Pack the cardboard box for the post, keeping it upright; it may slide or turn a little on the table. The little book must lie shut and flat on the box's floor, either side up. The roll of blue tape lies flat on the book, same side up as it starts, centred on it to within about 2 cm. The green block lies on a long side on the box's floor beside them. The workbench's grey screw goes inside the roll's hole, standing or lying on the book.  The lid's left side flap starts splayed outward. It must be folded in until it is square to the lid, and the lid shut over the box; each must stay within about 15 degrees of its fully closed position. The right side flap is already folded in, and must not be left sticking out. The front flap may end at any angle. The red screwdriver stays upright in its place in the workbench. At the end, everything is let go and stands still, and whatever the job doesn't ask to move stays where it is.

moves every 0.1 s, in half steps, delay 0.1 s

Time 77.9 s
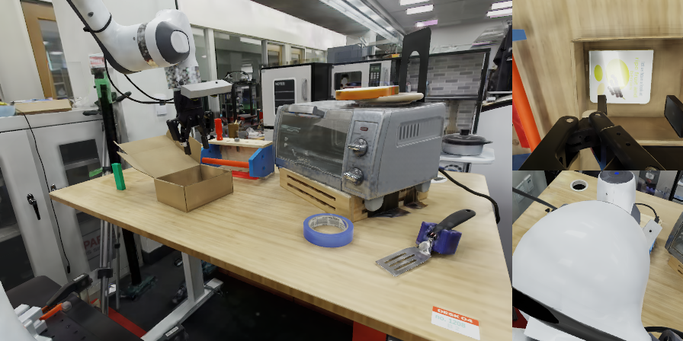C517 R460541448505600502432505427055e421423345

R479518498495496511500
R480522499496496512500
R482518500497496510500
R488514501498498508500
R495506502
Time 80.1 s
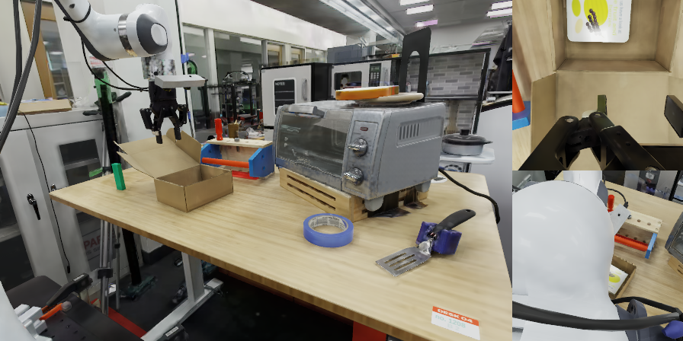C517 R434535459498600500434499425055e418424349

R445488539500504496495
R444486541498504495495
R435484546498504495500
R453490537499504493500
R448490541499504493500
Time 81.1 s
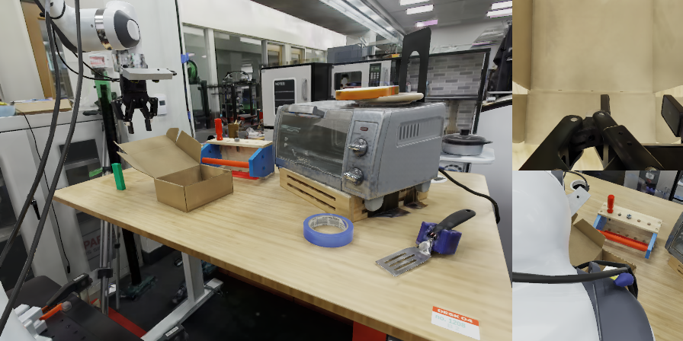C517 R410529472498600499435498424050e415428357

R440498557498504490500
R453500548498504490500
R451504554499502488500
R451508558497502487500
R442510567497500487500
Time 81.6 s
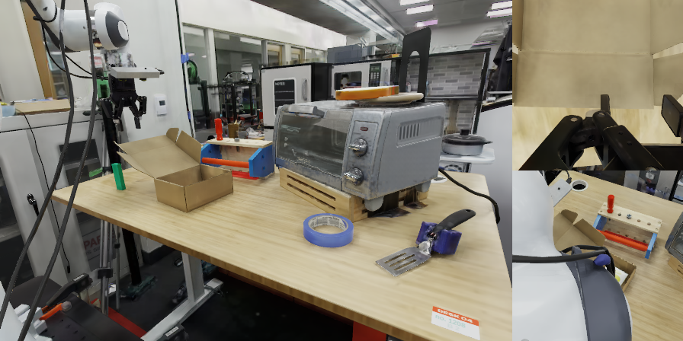C517 R399528479499600498435498424050e412433364

R454510555497502487500
R451522554494498481500
R448532550489494472500
R452534547489494472500
R454542538488490465500
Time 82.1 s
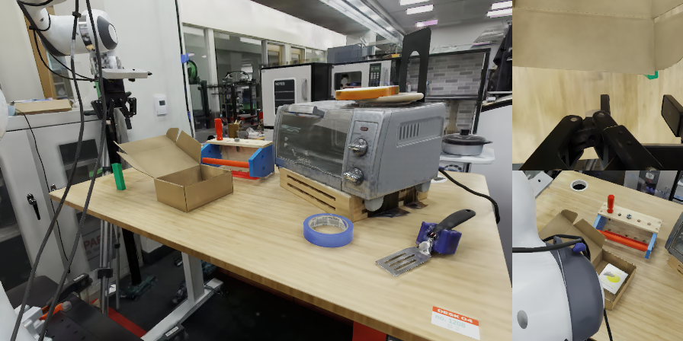C517 R389530486506600493439498421050e407442374

R465550525485488459500
R478552509483486453500
R483554498482484451500
R489554490482482451500
R496550485483480449500
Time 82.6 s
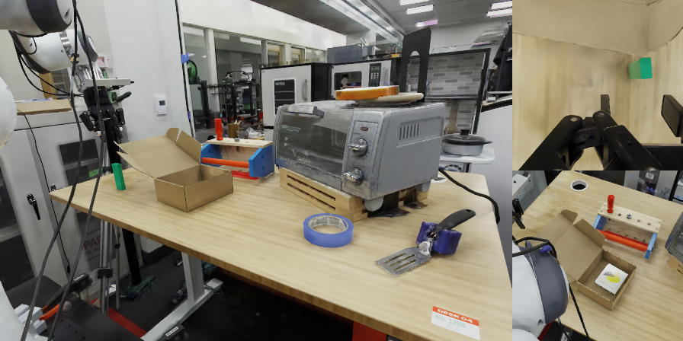C517 R381539484531593481449499414050e396457384

R501544485484480452500
R502538487486480457500
R504530493489482463500
R506516501496488473500
R509510504496490476500
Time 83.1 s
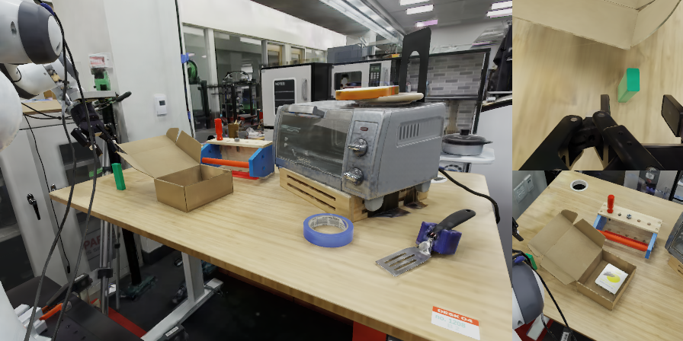C517 R379547479550583474457498410050e387468387

R509506504498490477500
R509506504498490477500
R504508502498488477500
R503510499498488477500
R503510499498488477500
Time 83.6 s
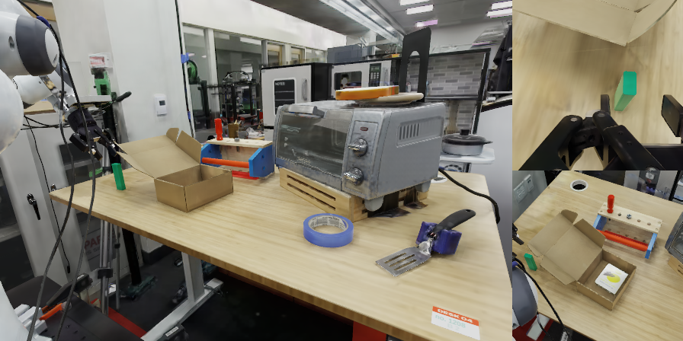C517 R379549477558577473461497408050e383473388

R505506503499490479500
R505500507502492483500
R507496513504494487500
R506494514506496487500
R507492513505496489500
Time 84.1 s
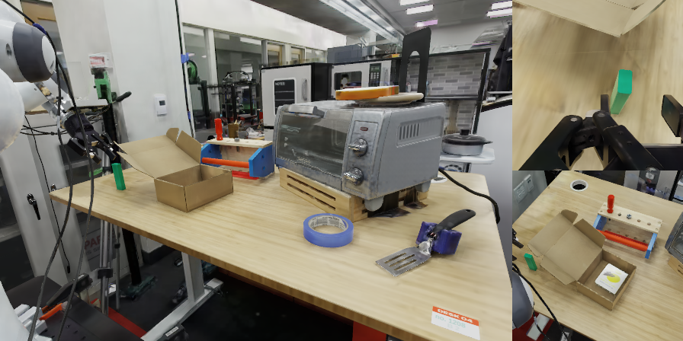C517 R379551475562573472463496407050e381476388

R507492513505496489500
R503496508504496491500
R500498504504496493500
hold
hold
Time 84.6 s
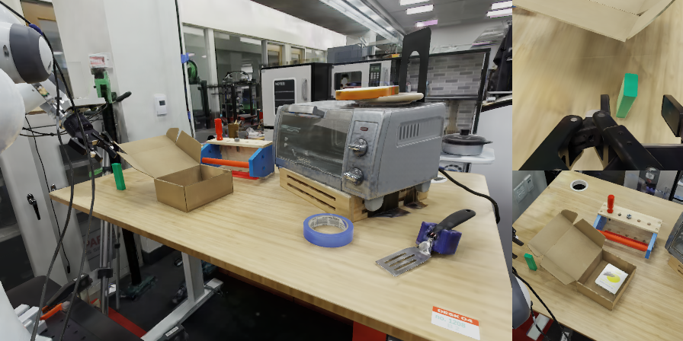C517 R379550477566571475465499406050e379477388

hold
R504502502
hold
hold
hold
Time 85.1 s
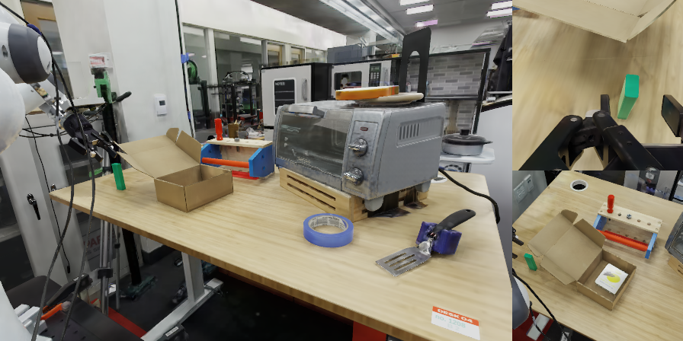C517 R380550477567570476466500406050e379477388

hold
R510518494499504502500
R521532488499506502500
R529542483501508503500
R531548482501508503500
R527542478501508503500
R521532475501508503500
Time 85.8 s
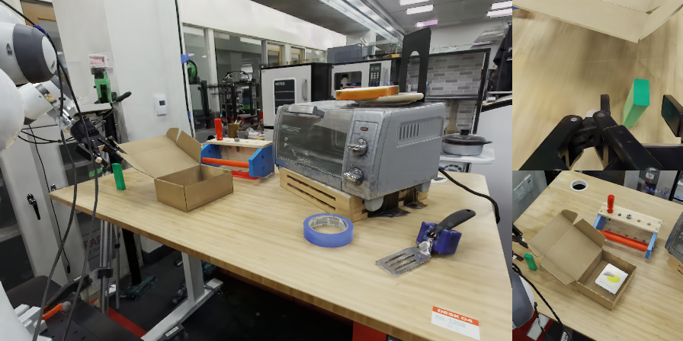C517 R385556477567569474463500407050e381477388

R509516478500506504460
R501502480500504504460
R493494483500502504460
R490492484502502505462
R489494486502502505471
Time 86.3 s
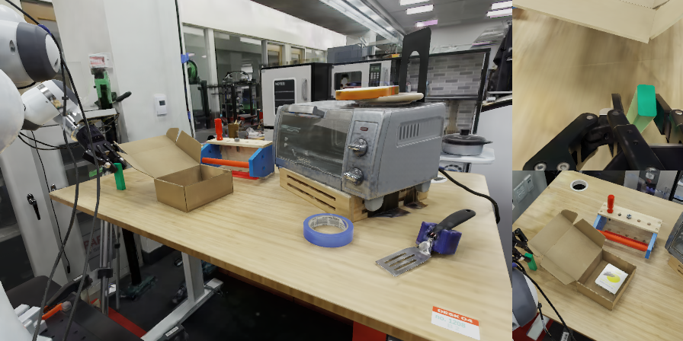C517 R388559475567569472462500408025e383476389

R489496486502502505480
R494498486500502504485
R497500487499502502485
R500502491499502502485
R500504496
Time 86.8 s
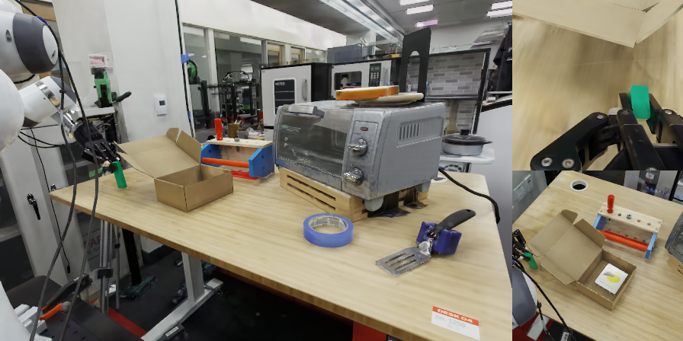C517 R387558474565570472461500408015e383473388

hold
R501502503
R500500504
R494472481501500503490
R486446457504502506490
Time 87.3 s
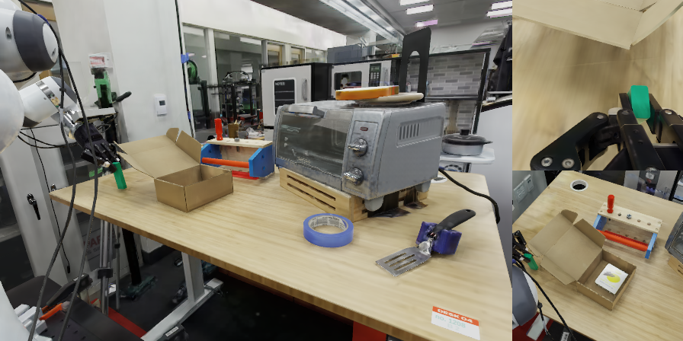C517 R387558473565571472460500408015e384470387

R484436429506506514490
R487434411510508521490
R494440396513508524490
R505456409511506519490
R517460403510508521490
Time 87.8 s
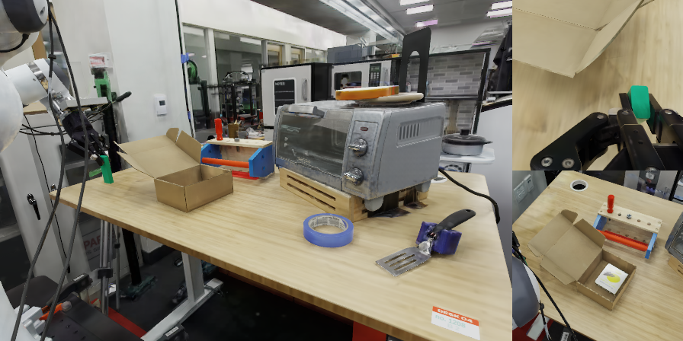C517 R382549464555579474456500410015e389453380

R522464403512508521490
R522462403513510527490
R541442400519512534490
R559426400523514538490
R585408406526514542490
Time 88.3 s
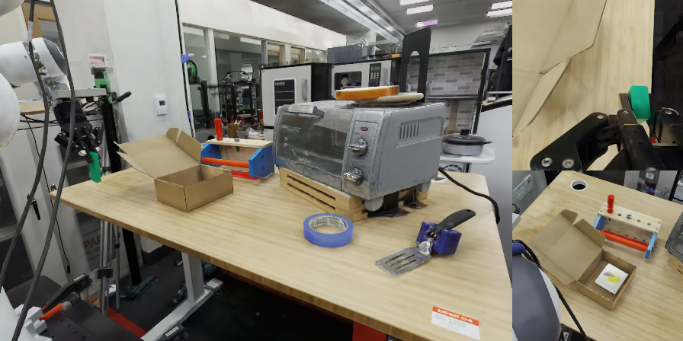C517 R385542446537590476448499415015e399432359

R604398413527512545490
R615396423528512547490
R619398432529512548490
R609418447528508543490
R599434463528506538490
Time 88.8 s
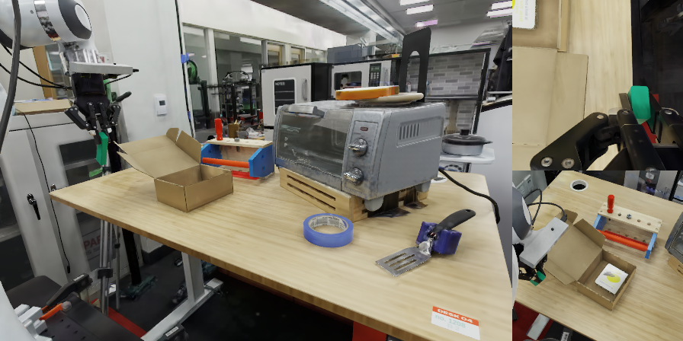C517 R403528433510599486438495422015e408418332

R581450478524504532490
R577470494522502531490
R580484506522502531490
R582492514522502531490
R583508526520502528490
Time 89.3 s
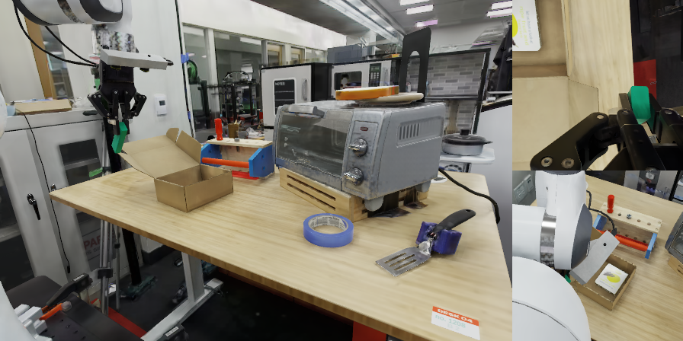C517 R420523426487599499433491427015e412416315

R583520535519500525490
R581530543518500522490
R564526546514498516490
R565536553513498513490
R564542559513496513490
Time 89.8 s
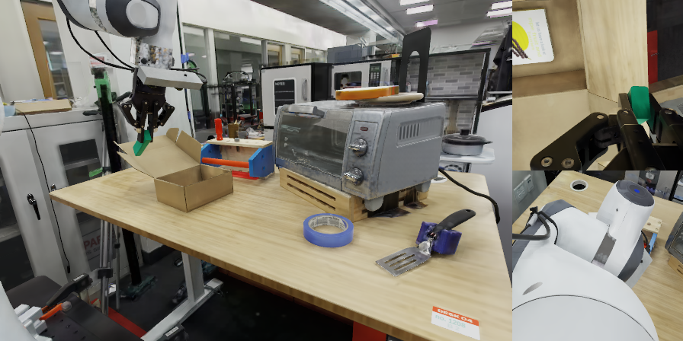C517 R433530426471595509430485430015e416417318

R569548564513496513490
R566540560511496510490
R567534563510494507490
R562526564511494505490
R555520564511494505490
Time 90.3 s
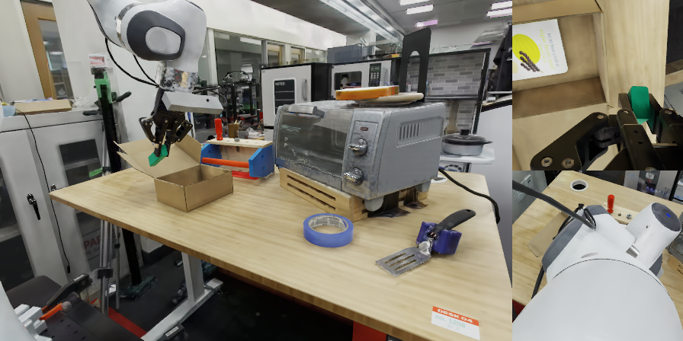C517 R440539428463592514429482432015e418417327

R553516560510494503490
R548512555508492502490
R545506554509492500490
R540504554509490500490
R538502550509490500490
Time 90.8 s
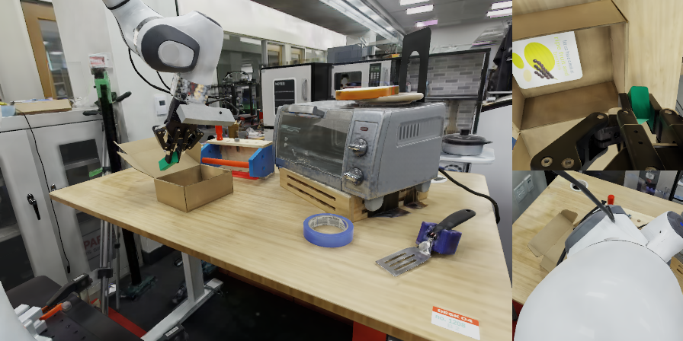C517 R445544431459590518428480433015e420419334

R536502549509490500490
R537502547508490502490
R533498546506490501490
R529494544505490498490
R524490541505490498490
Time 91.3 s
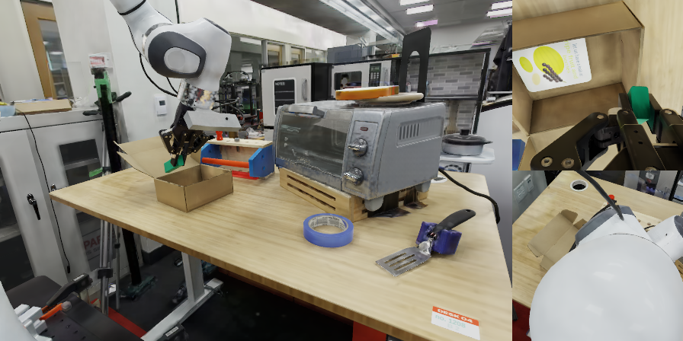C517 R448546433458589519428480434015e421420338

R520486541505488498490
R519486538505488498490
R519486538505488498490
R518486536504490500490
R515486532504494500490
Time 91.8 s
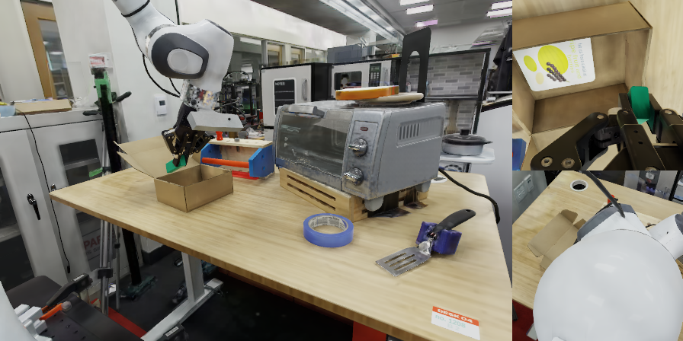C517 R449547434458589519429481432015e422421340

R511484528
R506486519
R500490509
R497494501
R497498496
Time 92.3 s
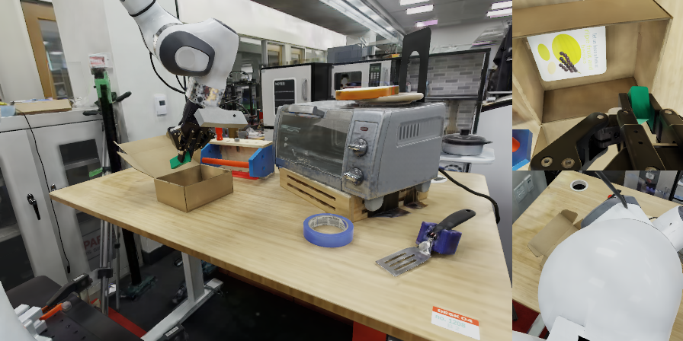C517 R451545438458588519431482430015e422422342

R498498495
R498498495
R498498495
R496498496
R496498496
R496498496
R496498496
R496498496
R496498496
R497498496
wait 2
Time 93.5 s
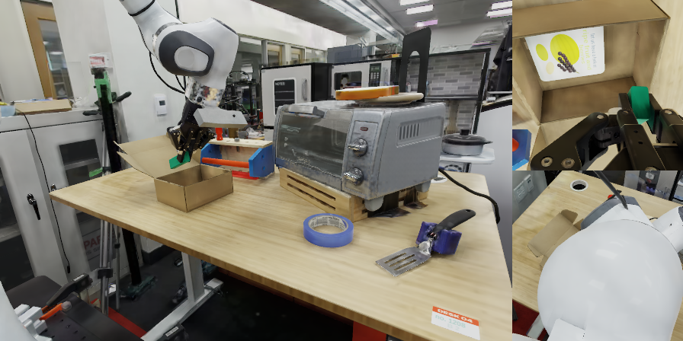C517 R451545438457588519431482430015e422422342

hold
hold
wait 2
R500526500
R498552499
R498576499
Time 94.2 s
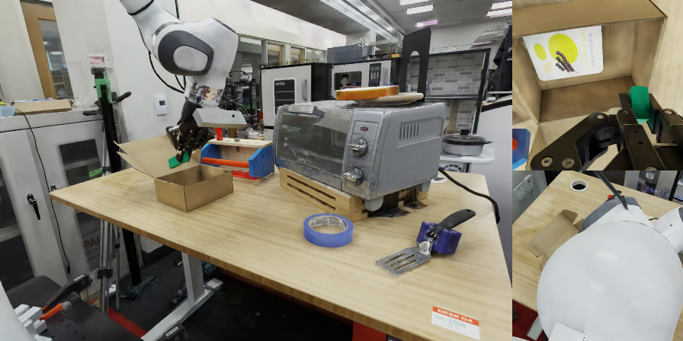C517 R450545437457588520431482430015e422422342

R502596501
R504598504500496496490
R506594505500496496490
R509580509500496496490
R511566510501496494490
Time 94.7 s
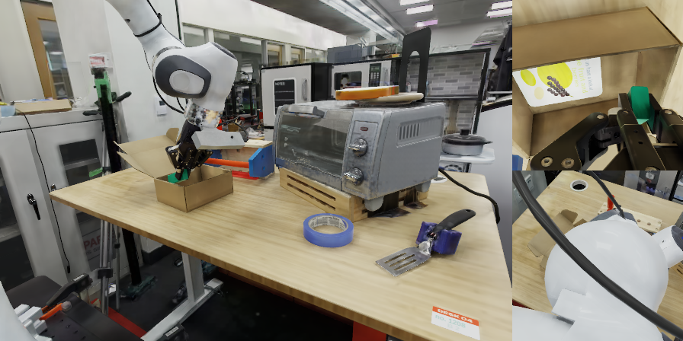C517 R448558436456588520430481431015e423424348

R513556511503496495490
R513550513502496496490
R512538513502496496514
R513528513502496496511
R514520516504498497511
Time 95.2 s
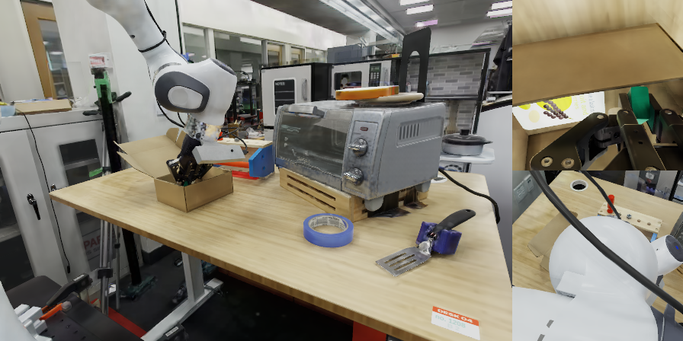C517 R448566435457588519431481431019e423427353

R514514516
R516512517
R515514514
R513514513
R509512509
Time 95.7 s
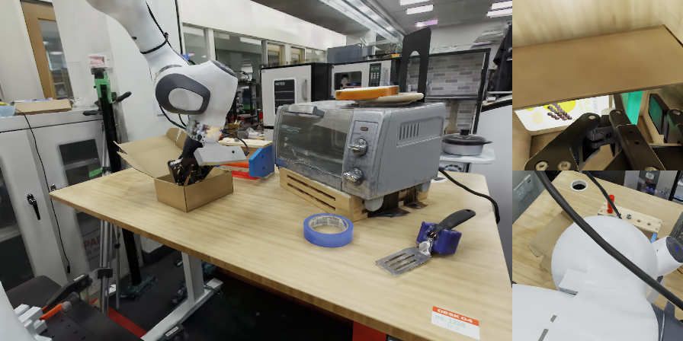C517 R449567436457588520431482430026e424428355

R505508507
R501502503
hold
R505472494
R514444489
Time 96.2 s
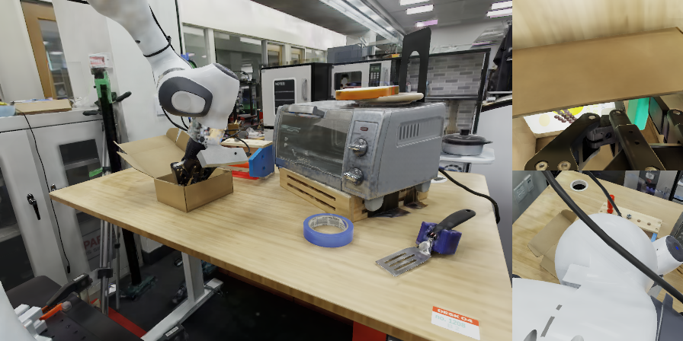C517 R450568437458588520431483430026e424428356

R533410474496502494500
R547380454490504488500
R556384437488506487500
R556398425487506489500
R552424414487506489500
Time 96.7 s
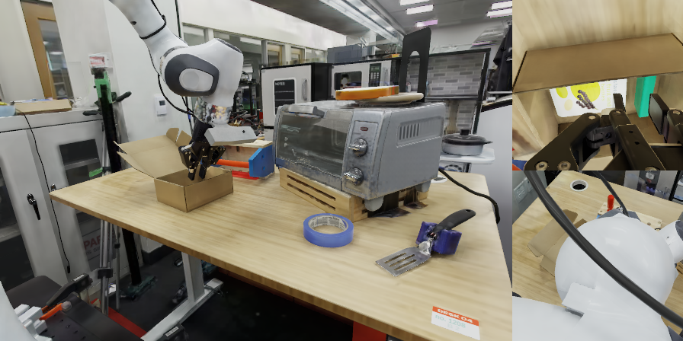C517 R460556436465592519429487431026e424425349

R552454405487506491500
R553474403486506493500
R556486403487506494500
R534490423488506496500
R535490426488506496507
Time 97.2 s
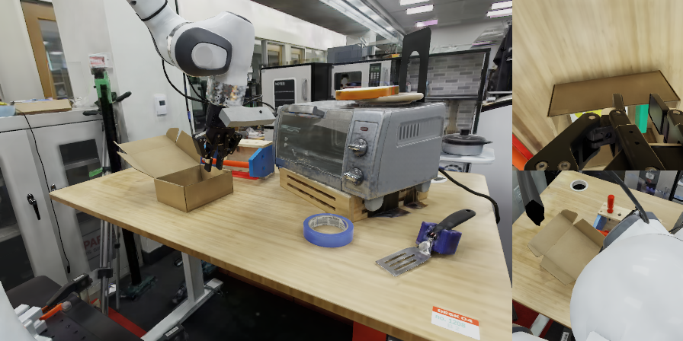C517 R474549425473595516426490433026e425421340

R539490426489504495507
R550488418490504493505
R535488430491504496500
R539488428492506494500
R541488427492504494500
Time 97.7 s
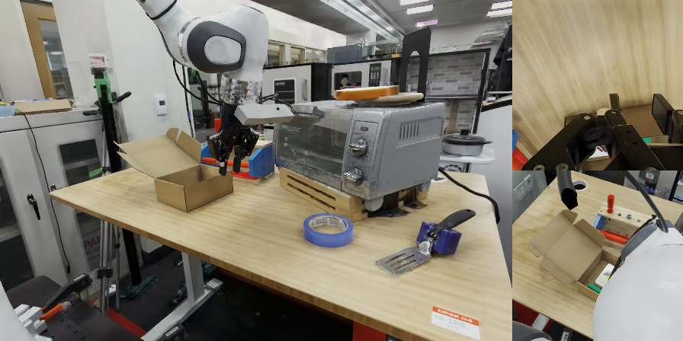C517 R485549416478597512424491435033e426421338

R552490419491504491500
R538490434492504494500
R540490433493504492505
R545490433493504492505
R557490426492504489500
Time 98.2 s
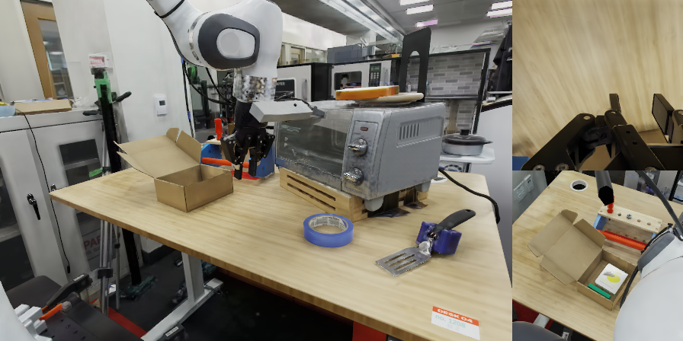C517 R495549406483598509423492437035e428421336

R544490439495504493500
R549490437496504491500
R554490437494502490500
R564490429493502487500
R548492444494502490500
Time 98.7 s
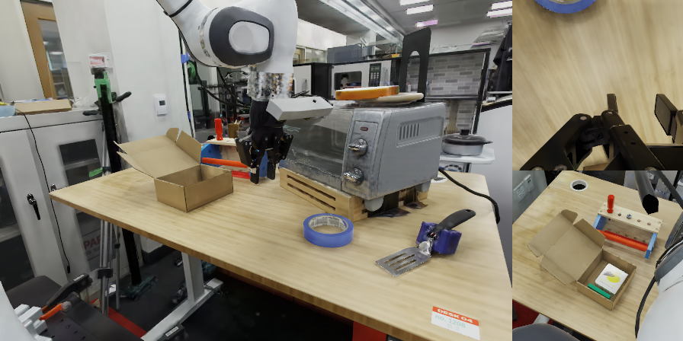C517 R505549397489599507421495439038e429421335

R554494442494502490500
R559496440492502489500
R572500433490502488500
R556500445491500491500
R556518445491500491500
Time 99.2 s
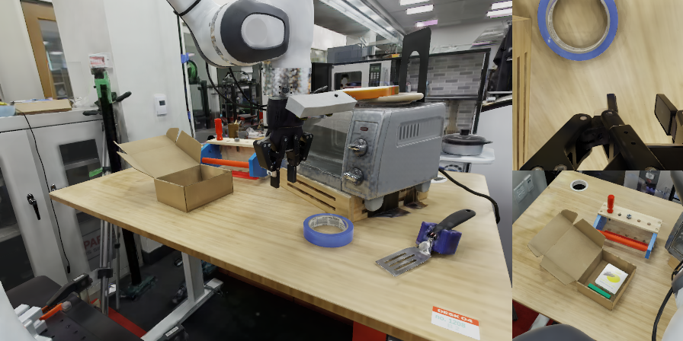C517 R516548387495600504419498441038e431421334

R558532446491500491500
R559544445491502491500
R547536454492502494500
R534540468495502497500
R522540482
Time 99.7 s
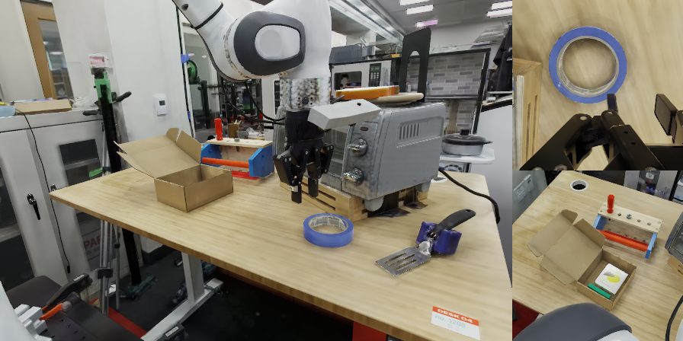C517 R525554379500600501419500442038e435423338

R515540487
R513538488
R509532491
R507524495
R506518496
